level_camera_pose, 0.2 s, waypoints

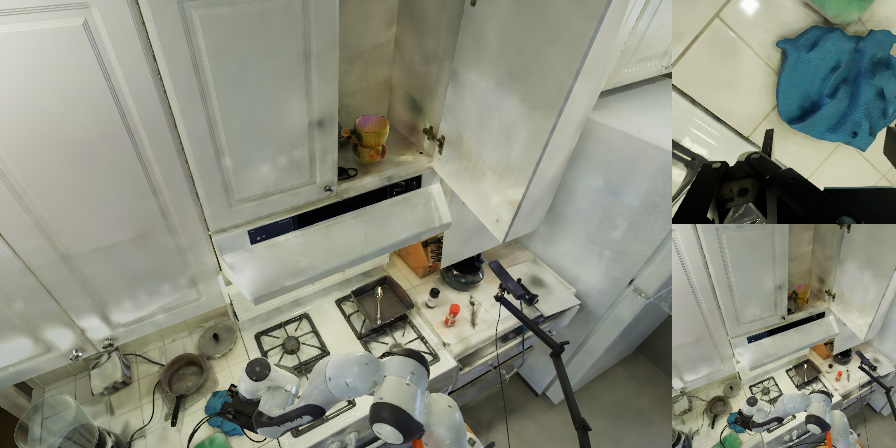R -307 1317 520, -29 95 10, -91 -31 29, 80. Camera 1437, 0 67 74, 100 0 0
R423829380471595510409469529080

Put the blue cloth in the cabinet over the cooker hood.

R419839378470595508409469526070
